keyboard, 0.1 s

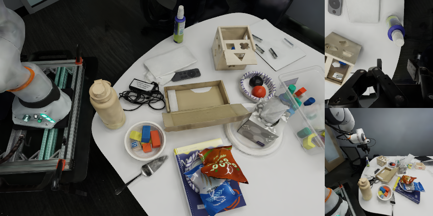R 97 532 788, 22 97 10, -50 2 86, 49. Camera 804, 0 89 45, 100 0 0

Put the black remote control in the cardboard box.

-
